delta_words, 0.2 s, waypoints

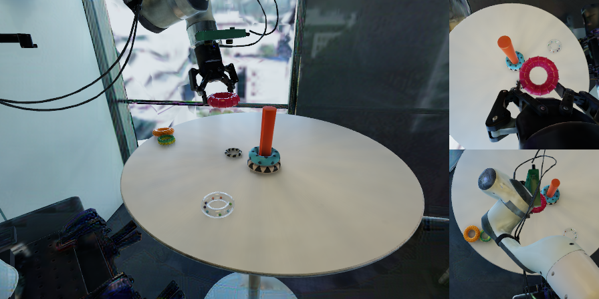R -19 196 697, 22 92 -33, -86 2 -51, 87. Camera 394, -1 46 89, 100 2 0

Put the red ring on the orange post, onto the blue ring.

R right 52 up 17 near 11 ccw 4 tipleft 3 close 25
